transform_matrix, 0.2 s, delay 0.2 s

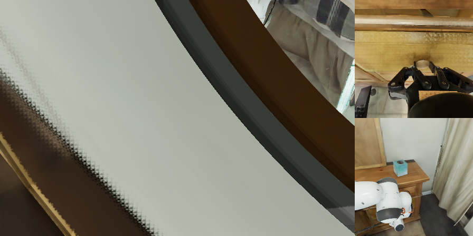R 444 158 -391, 30 80 -52, 94 -35 0, 47. Camera 92 817 752, 30 -58 -76, -89 -45 0
matrix: 0.184 0.935 0.302 0.444 0.483 -0.354 0.801 0.158 0.856 -0.002 -0.517 -0.391; gripper: 0.047

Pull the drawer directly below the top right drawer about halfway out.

matrix: 0.178 0.936 0.304 0.415 0.475 -0.352 0.806 0.082 0.862 0.001 -0.508 -0.389; gripper: 0.006
